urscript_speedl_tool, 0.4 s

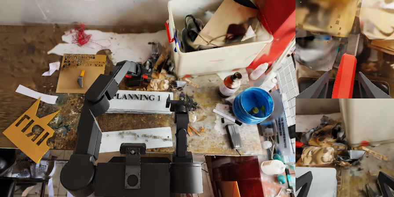R 188 1109 450, 0 38 93, 100 2 -1, 99. L -24 1202 632, 35 91 22, -4 25 -97, 46. Camera 1234, 1 93 37, 100 -1 0

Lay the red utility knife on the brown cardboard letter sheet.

speedl(in_tool([0.000, 0.000, 0.000, 0.00, 0.00, 0.00]), a=5) # right
rq_move(2) # right
speedl(in_tool([0.002, -0.003, -0.006, 0.00, 0.02, 0.02]), a=5) # left
rq_move(255) # left
